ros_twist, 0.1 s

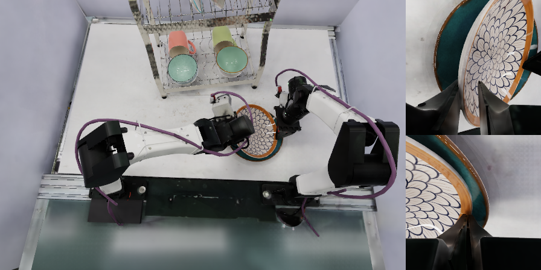R 218 -273 34, -3 13 -99, 4 -99 -13, 0. L 203 -107 90, 56 -32 -76, 13 -88 46, 22. Camera -38 -2 827, 30 1 -95, 4 -100 0

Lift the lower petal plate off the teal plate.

right_twist: {linear: {x: 0.000, y: 0.000, z: 0.000}, angular: {x: 0.00, y: 0.00, z: 0.00}}
right_gripper: {position: 0.000}
left_twist: {linear: {x: -0.002, y: -0.002, z: 0.006}, angular: {x: 0.00, y: 0.00, z: 0.00}}
left_gripper: {position: 0.021}
